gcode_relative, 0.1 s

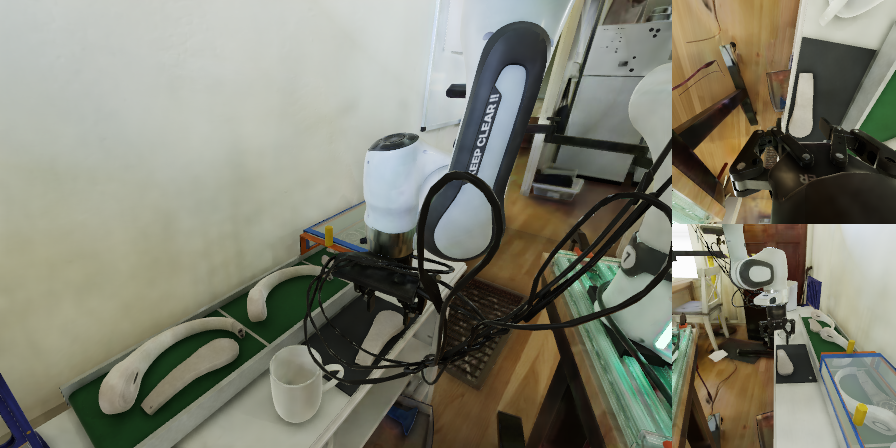R 405 59 90, -2 -15 -99, 99 -17 0, 70. Camera 318 571 514, 33 -85 -42, -93 -36 0

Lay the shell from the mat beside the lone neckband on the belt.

G91 G1 X0.0 Y0.0 Z0.0 A0.0 B0.0 C0.0 S70.9
